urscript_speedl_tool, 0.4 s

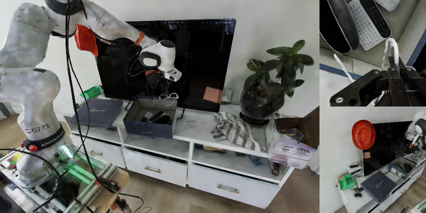R 2 493 857, -8 96 25, -19 -27 94, 5. Camera 906, -3 56 83, 100 5 0

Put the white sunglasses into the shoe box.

speedl(in_tool([0.096, 0.057, 0.028, -0.03, -0.01, -0.08]), a=5)
rq_move(254)
